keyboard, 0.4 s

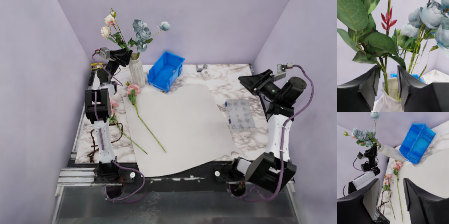R 337 619 512, -54 7 84, 50 83 25, 40. L -216 692 773, 52 -50 69, 73 -17 -67, 28. Camera 970, 1 87 49, 100 -1 0

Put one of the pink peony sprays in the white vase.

R> x1 L> a43 r3 s58 k10 j7 x1
